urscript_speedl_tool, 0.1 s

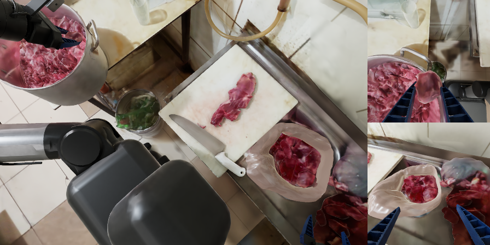R 440 661 -209, 38 58 72, 89 -2 -46, 101. L -348 561 368, 36 86 35, 70 0 -72, 40. Camera 830, 0 98 18, 100 0 0

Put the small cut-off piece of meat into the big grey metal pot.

speedl(in_tool([0.000, 0.000, 0.000, 0.00, 0.00, 0.00]), a=5) # right
rq_move(0) # right
speedl(in_tool([-0.144, -0.225, -0.037, 0.20, 0.02, -0.36]), a=5) # left
rq_move(255) # left
